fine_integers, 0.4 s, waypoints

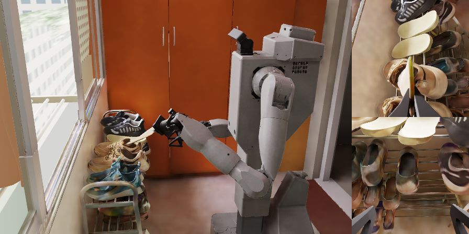R 444 -240 9, 93 0 -38, 0 -100 0, 89. L 538 31 196, 51 -73 -47, -70 -3 -71, 4. Base. Camera 575 1659 857, -8 -94 -34, -100 9 0
44369,-24035,941,26045,98,17536,8908,53751,3080,19587,15573,-21802,16166,363,0,0,0

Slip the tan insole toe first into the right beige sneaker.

44369,-24054,942,26042,96,17534,8908,55191,2484,17215,15468,-21887,16296,0,0,0,6
